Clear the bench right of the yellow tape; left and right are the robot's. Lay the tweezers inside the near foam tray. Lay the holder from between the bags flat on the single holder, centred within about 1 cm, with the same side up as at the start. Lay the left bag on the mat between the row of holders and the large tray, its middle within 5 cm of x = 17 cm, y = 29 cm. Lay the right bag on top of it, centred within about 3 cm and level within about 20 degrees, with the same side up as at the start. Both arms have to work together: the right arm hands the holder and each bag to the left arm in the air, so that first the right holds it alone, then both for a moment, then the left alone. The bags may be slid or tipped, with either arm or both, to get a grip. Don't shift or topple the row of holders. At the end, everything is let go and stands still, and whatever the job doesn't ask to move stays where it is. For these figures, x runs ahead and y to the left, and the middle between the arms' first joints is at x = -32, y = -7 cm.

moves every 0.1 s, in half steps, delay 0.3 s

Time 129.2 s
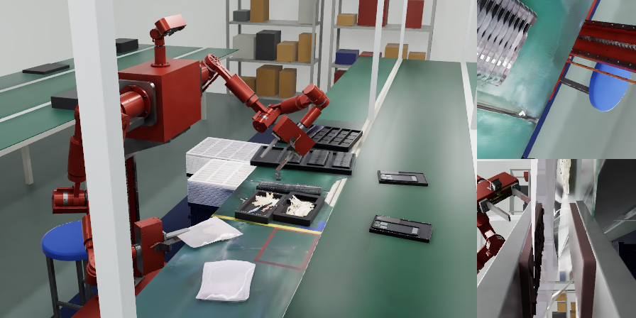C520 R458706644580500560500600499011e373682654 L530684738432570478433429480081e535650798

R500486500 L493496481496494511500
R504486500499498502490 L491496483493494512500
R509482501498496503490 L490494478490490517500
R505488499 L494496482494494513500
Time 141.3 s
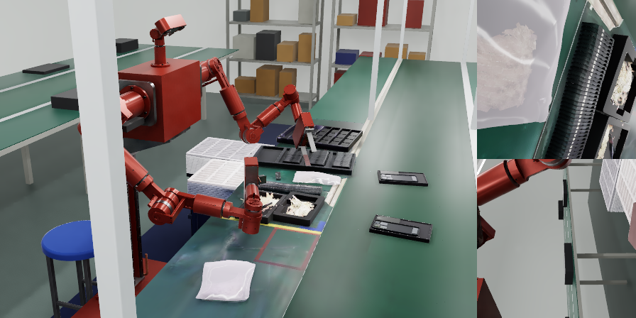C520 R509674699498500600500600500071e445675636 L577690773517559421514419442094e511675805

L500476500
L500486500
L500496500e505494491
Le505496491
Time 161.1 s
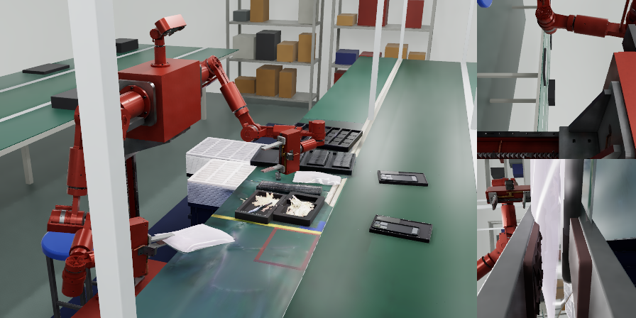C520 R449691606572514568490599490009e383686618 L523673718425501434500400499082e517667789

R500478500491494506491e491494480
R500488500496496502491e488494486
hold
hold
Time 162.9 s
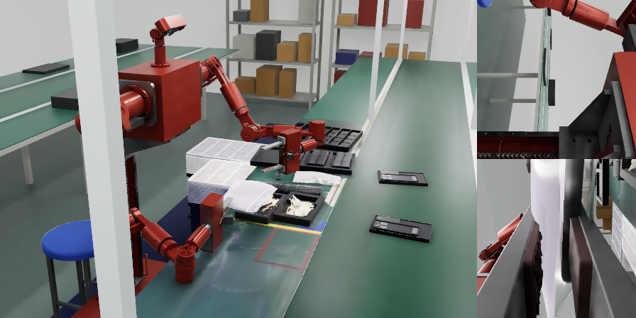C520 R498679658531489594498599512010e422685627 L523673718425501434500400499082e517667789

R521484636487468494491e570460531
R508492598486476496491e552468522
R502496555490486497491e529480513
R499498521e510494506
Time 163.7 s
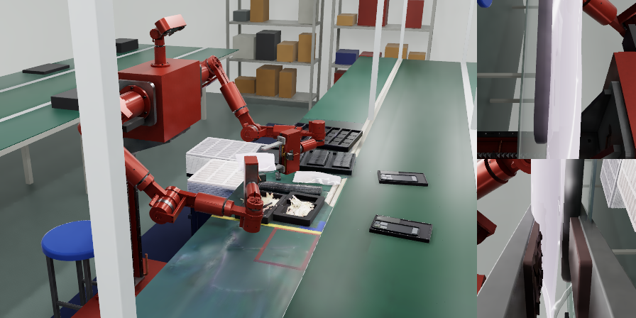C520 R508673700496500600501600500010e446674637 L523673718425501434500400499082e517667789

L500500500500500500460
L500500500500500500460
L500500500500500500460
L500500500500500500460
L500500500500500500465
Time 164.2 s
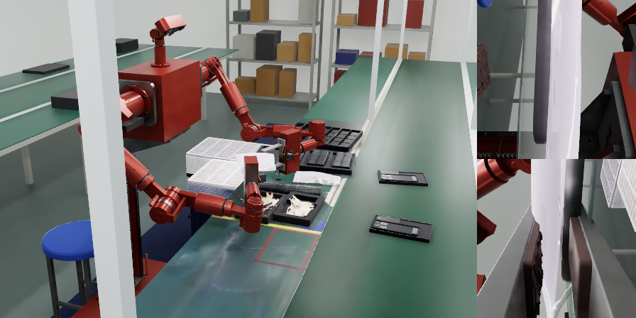C520 R508673700496500600501600500009e446674637 L523673718425501434500400499047e517667789

L500500500500500500484
L500500500500500500492
L500500500500500500493
L500500500500500500493
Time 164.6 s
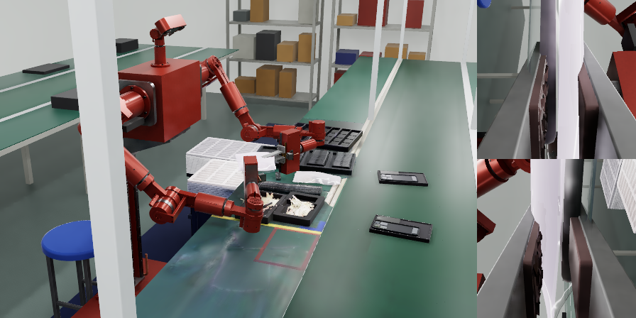C520 R508673700496500600503600500010e446674637 L523672718425501434500400500009e517667789

hold
hold
hold
hold
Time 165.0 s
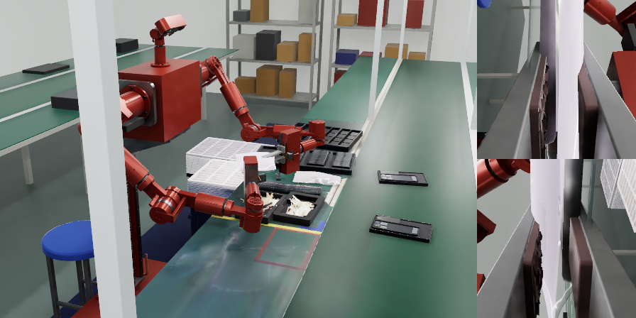C520 R508673700496500600502600500010e446674637 L523672718425501434500400500009e517667789

R500500500500500500540
R500500500500500500540
R500500500500500500540
R500500500500500500531
R500500500500500500515
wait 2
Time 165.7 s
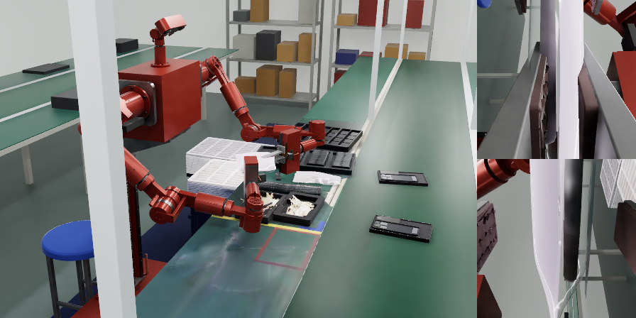C520 R508673700496500600501600500068e446674637 L523672718425501434500400499009e517667789

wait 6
L509502501501496498493e499502502
L535508505506484494493e495504504
L570514512511468490493e493508508
L601520526514454485493e491510511
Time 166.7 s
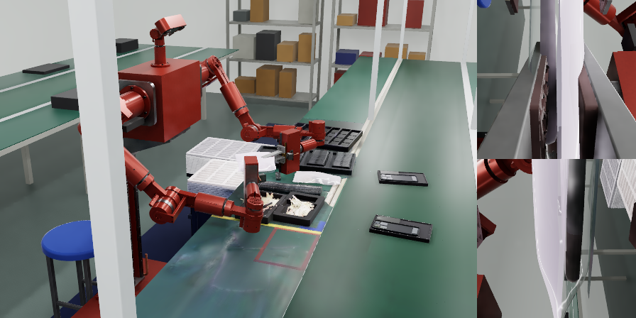C520 R508673700496500600501600500071e446674637 L524673718425501434499400499009e517667789

L629526545519442484493e488512512
L646528572524430487493e486512512
L652530601527424490493e484514511
L642532628525420497493e486512512
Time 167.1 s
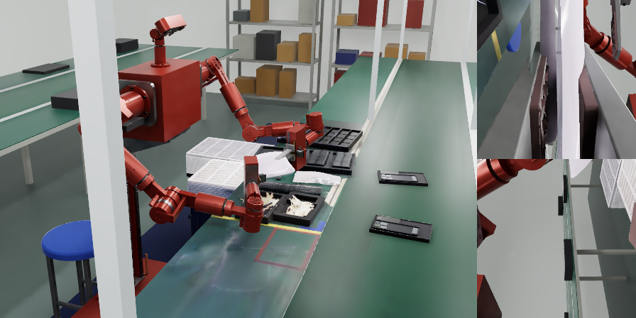C520 R508673700496500600501600500071e446674637 L544677724451516414492401487009e515669790

L621528643523424500493e485512510
L592526642520432502493e489510507
L561520619515446502493e491506504
L532512575510468503493e493504503
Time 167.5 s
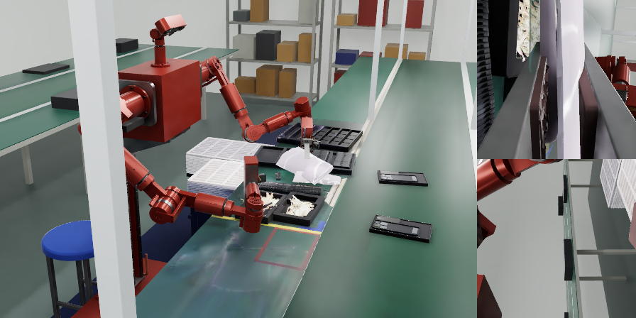C520 R508673700496500600501600500071e446674637 L574683750504534406502406466009e512671793

L511504528503488502493e500502504
L501502505
L500500500
hold
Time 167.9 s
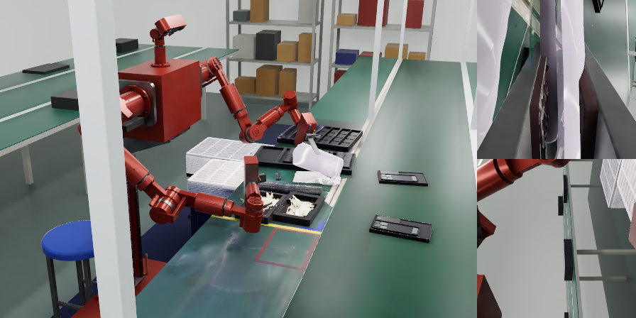C520 R508673700496500600501600500071e446674637 L583686767528541413513409461009e511673794

hold
L500512500502500501493
L500524500503500502493
L500530500506500501493
L500522500
L500516500
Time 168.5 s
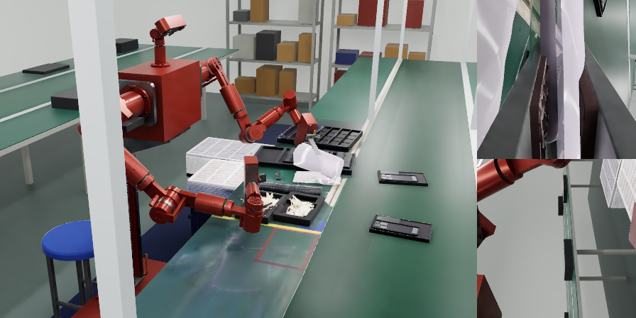C520 R508673700496500600501600500071e446674637 L583688767528542414514409460009e510673794

L500518500
L501510498502500501525
L502502497502500501525
L500500496502500501535
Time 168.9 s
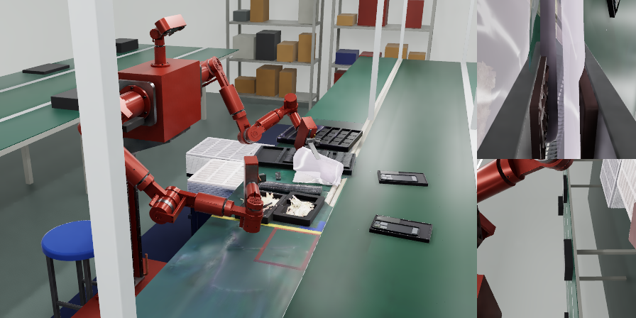C520 R508673700496500600501600500071e446674637 L583692767528544415514410458009e509674794

L500500496502500501521
L502500497503500499528
L503500495503500499520
L501500494502500501528
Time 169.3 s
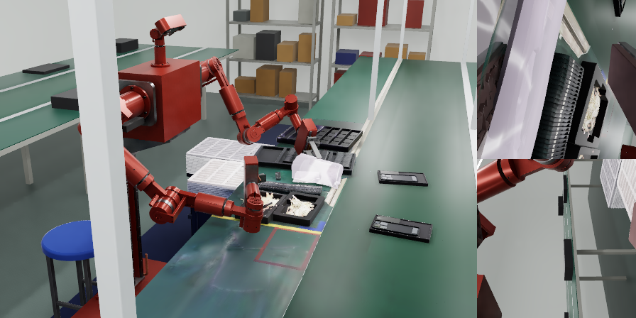C520 R508673700496500600501600500071e446674637 L583693767527545415515411457053e509674794

L501500494502500501521e498504508
L495498509502500501507e496506514
L488498521
L490496517
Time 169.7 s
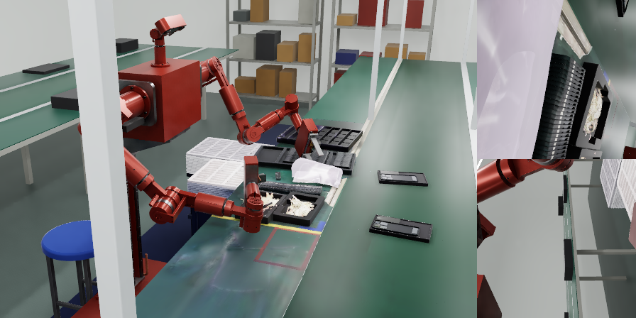C520 R508673700496500600501600500071e446674637 L584693765527547416515412456094e508674794

L490496517
L488496521
L489496519
L491490515
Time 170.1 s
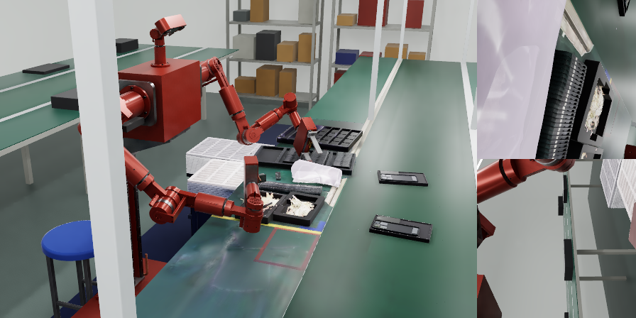C520 R508673700496500600501600500071e446674637 L582692769527547416515412455094e508675796

L489482514
L489480514
L495480509
L501478503
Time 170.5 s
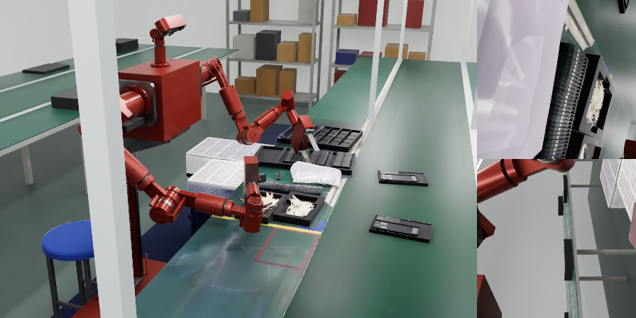C520 R508673700496500600501600500071e446674637 L579690773527547416516412455094e508675797

L500476500
L500476500
L500476500
L500476500
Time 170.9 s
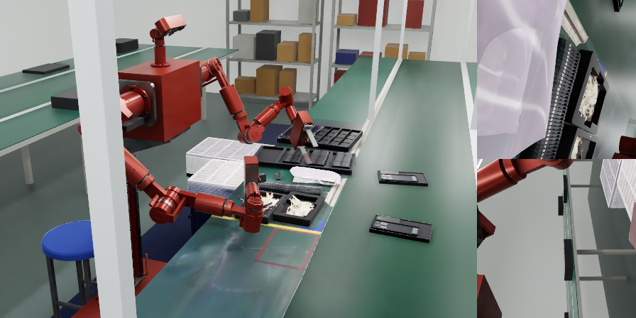C520 R508673700496500600501600500071e446674637 L578686774527547416516412455094e510674797

L500486500
L500494500
L500498500
hold
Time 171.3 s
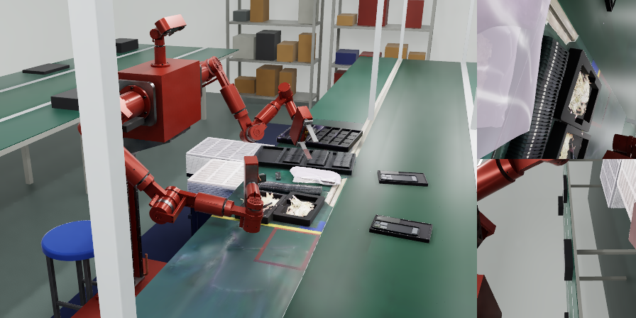C520 R508673700496500600501600500071e446674637 L578682774527547416516412455094e511673797

hold
hold
hold
hold
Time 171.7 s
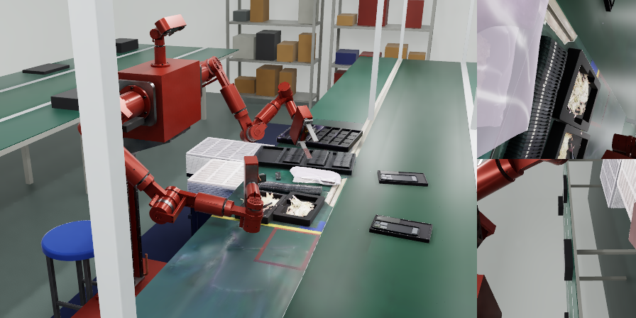C520 R508673700496500600501600500071e446674637 L578681774527547416516412455094e512673797

hold
hold
hold
hold
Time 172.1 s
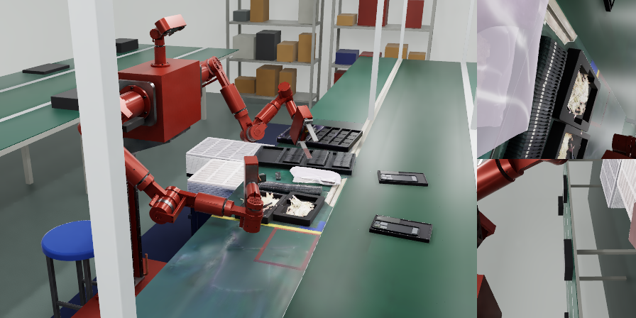C520 R508673700496500600501600500071e446674637 L578681774527547416516412455094e512673797

hold
hold
hold
hold
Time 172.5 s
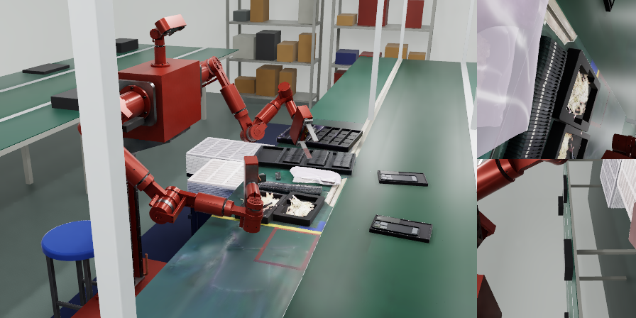C520 R508673700496500600501600500071e446674637 L578681774527547416516412455094e512673797

done
